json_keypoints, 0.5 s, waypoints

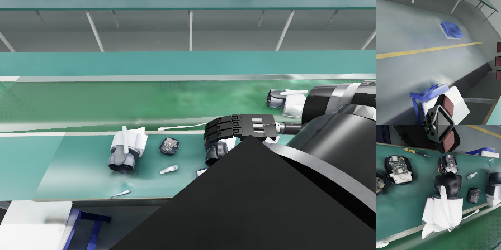R 263 -468 233, -14 88 -44, 95 0 -31, 117, tips -38 84 167, 69 211 227, 64 238 202, 65 258 170. L 463 513 227, 74 -14 -65, -16 -99 4, 117, tips -34 -92 163, 54 -218 212, 49 -244 186, 46 -262 154. Base. Head -40 52. Camera 97 -42 908, 48 -40 -78, -64 -77 1
{"right": {"points": [279.9, -573.9, 286.3, 197.6, -467.6, 254.4, 327.8, -467.9, 211.8], "thumb": [-37.6, 84.2, 166.9], "index": [69.2, 210.6, 227.1], "middle": [64.3, 238.1, 202.2], "ring": [64.9, 257.7, 170.0]}, "left": {"points": [373.4, 530.3, 304.8, 451.8, 445.5, 229.0, 473.6, 580.8, 224.0], "thumb": [-33.5, -92.0, 162.8], "index": [54.1, -218.1, 211.8], "middle": [49.0, -244.3, 186.3], "ring": [46.4, -261.6, 153.5]}, "base": [0.0, 0.0, 0.000], "head": [-0.699, 0.903]}

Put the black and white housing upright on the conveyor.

{"right": {"points": [370.6, -593.9, 254.2, 270.0, -507.6, 215.4, 395.9, -493.0, 163.3], "thumb": [-37.3, 84.4, 166.8], "index": [68.9, 210.5, 227.0], "middle": [64.8, 238.2, 202.2], "ring": [64.5, 257.5, 169.9]}, "left": {"points": [372.8, 530.8, 304.8, 451.2, 445.9, 228.8, 472.9, 581.3, 223.9], "thumb": [-33.3, -91.9, 163.3], "index": [54.7, -218.3, 211.9], "middle": [49.4, -244.5, 186.4]}, "base": [0.4, -0.1, 0.003]}
